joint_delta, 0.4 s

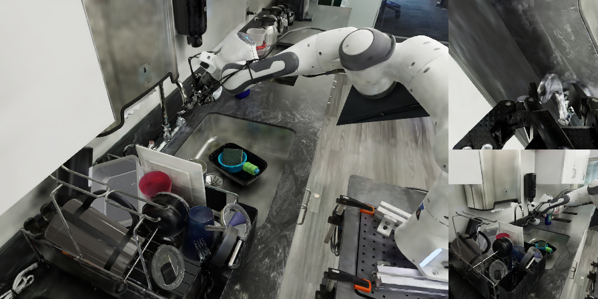R joints -53 77 47 -60 -42 154 -77, 825 -345 92, 61 3 -79, -68 52 -51, 40. Camera 308 590 705, 29 -71 -63, -92 -38 0

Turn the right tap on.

R478433452378499575712501
